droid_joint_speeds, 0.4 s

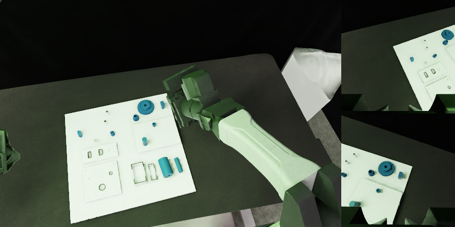R joints 18 92 71 -24 -4 -3, 397 -112 142, 64 28 -71, 39 -92 -1, 31. L joints 28 84 81 -55 32 38, 326 349 207, 64 -25 -73, -34 -94 3, 35. Camera 14 -4 827, 50 -9 -86, -19 -98 0

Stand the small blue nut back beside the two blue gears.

[-0.26, -0.27, -0.09, -0.25, -0.15, -0.16, 0.58, 0.00, 0.00, 0.00, 0.00, 0.00, 0.00, 0.54]
